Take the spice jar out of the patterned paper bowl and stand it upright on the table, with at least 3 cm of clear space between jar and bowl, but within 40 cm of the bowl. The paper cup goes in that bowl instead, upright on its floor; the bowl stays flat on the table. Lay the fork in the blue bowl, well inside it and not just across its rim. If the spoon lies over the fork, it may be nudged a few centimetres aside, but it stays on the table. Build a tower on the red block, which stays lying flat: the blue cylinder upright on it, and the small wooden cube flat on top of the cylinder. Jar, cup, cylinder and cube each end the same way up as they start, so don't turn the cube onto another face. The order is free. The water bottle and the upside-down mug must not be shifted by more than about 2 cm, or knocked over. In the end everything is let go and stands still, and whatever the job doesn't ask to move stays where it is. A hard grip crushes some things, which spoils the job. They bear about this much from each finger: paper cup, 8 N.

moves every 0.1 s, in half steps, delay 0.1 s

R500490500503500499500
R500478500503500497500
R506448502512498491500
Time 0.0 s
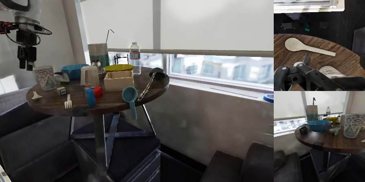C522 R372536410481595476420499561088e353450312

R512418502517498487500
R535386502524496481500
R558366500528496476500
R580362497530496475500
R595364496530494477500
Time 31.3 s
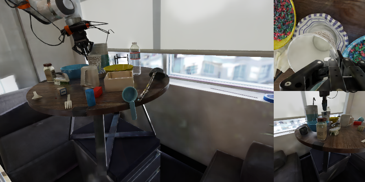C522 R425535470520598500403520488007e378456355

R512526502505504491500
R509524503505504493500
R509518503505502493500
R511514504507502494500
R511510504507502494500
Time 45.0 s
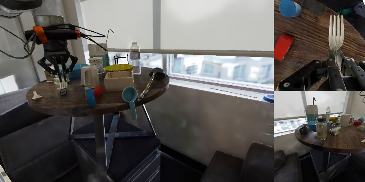C522 R427542382499600500408499461012e349456294

R482464561504512499490
R484468556504510499490
R484466562503512499490
R482464568502514501490
R481460576504516501490
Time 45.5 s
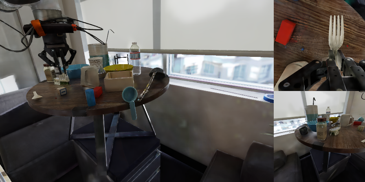C522 R424536392500600504405502467012e350455296

R484470560502512501490
R486472563501514503490
R483474568501516503490
R481472580503516503490
R485480565502512501490
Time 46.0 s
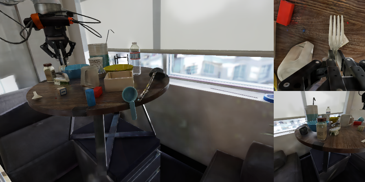C522 R420529406500600508403502478012e352453301

R485484571502514501490
R484488577502516501490
R482486589504516499490
R490492575504512499490
R490496579504514499490
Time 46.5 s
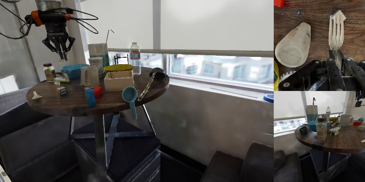C522 R415525418500600510401501485012e355451307

R490500586506516500490
R488502598507518498490
R492504580507514498490
R491506584507514498490
R489508588506514500490
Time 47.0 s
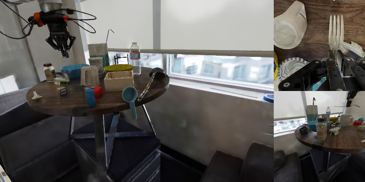C522 R411525431501599512400502494012e359449315

R488508598509516499490
R491508582506512500490
R491512584506514500490
R489514588506516500490
R488516598509518499490
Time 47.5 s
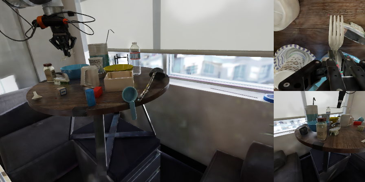C522 R407525445501599516400501503012e362449324

R489514581507512498490
R491520582505512498490
R494522585506514496490
R493524595506516496490
R499522578504512495490
